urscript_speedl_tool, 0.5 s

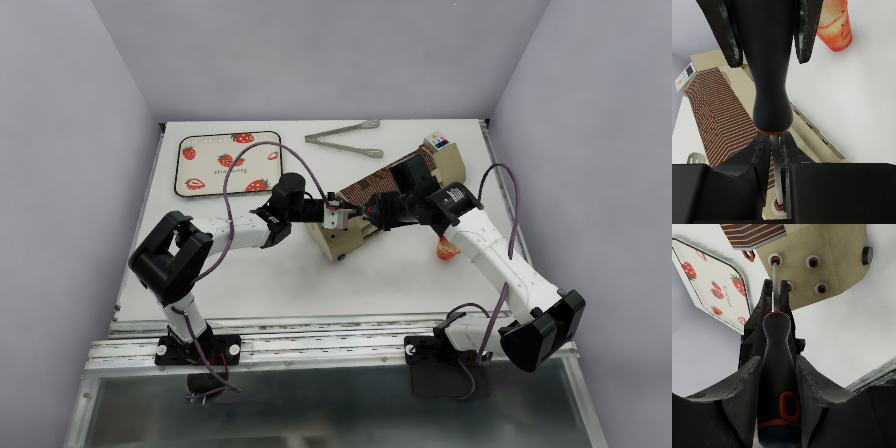R 100 718 451, -26 84 49, 13 53 -84, 26. L 77 780 490, 99 14 8, -1 53 -85, 5. Camera 958, 2 86 50, 100 -3 0

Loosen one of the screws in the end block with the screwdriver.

speedl(in_tool([0.000, -0.003, -0.001, 0.00, 0.00, 0.00]), a=5) # right
rq_move(255) # right
speedl(in_tool([0.003, 0.000, 0.000, -0.01, -0.01, -0.02]), a=5) # left
rq_move(245) # left
